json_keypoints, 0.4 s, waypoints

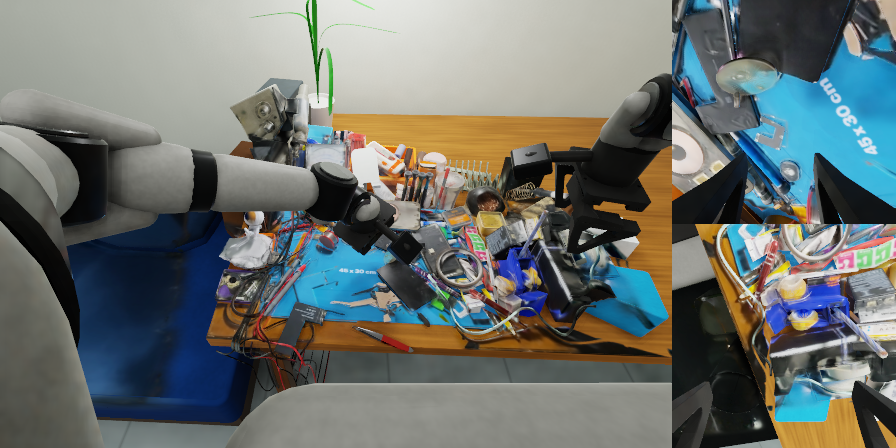R 391 -268 219, 0 0 -100, 97 -26 0, 89. L 495 1 60, 26 -15 -95, -68 67 -29, 42. Base. Camera 65 62 561, 69 0 -72, 0 -100 0
{"right": {"points": [390.3, -267.9, 339.5, 338.2, -253.9, 219.2, 443.3, -282.1, 219.7]}, "left": {"points": [463.2, 19.0, 174.7, 473.7, 21.8, 51.3, 515.7, -19.6, 69.3]}, "base": [0.0, 0.0, 0.000]}

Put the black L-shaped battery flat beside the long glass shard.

{"right": {"points": [390.5, -268.0, 339.6, 338.4, -253.9, 219.4, 443.6, -282.1, 219.9]}, "left": {"points": [416.8, 71.6, 171.9, 422.4, 84.8, 48.7, 444.8, 26.8, 59.7]}}
